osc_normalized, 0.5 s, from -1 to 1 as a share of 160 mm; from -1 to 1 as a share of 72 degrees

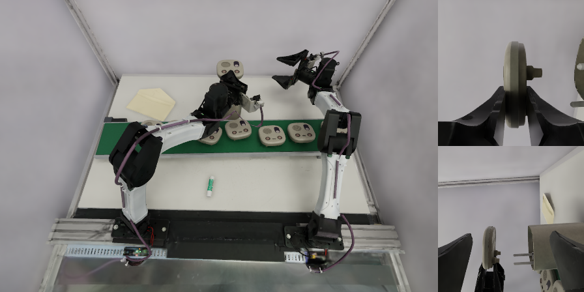R 637 -193 195, 61 79 -2, -4 0 -100, 88. L 505 1 262, 90 -43 -8, -8 1 -100, 24. Camera -124 11 844, 50 3 -87, 5 -100 -1

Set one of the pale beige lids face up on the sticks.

[0.000, 0.000, 0.000, 0.000, 0.000, 0.000, -1.00, -0.048, -0.028, -0.159, 0.002, -0.012, -0.031, 0.74]
